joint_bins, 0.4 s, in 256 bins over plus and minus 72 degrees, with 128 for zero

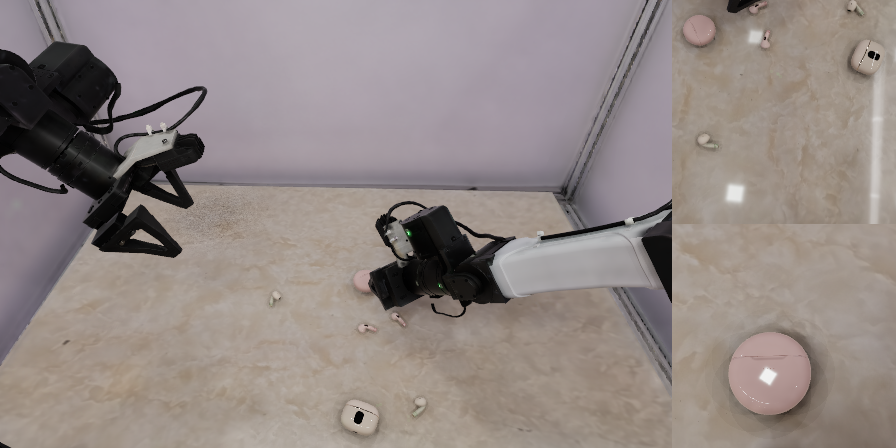R joints 42 108 62 1 7 6, 377 -91 75, 60 38 -70, 54 -84 0, 72. L joints -19 86 98 -81 35 56, 257 207 303, 8 -64 -77, -99 -14 2, 89. Camera -146 -6 657, 75 2 -66, 3 -100 0

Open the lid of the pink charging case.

126 148 143 133 126 127 207 128 128 128 128 128 128 255
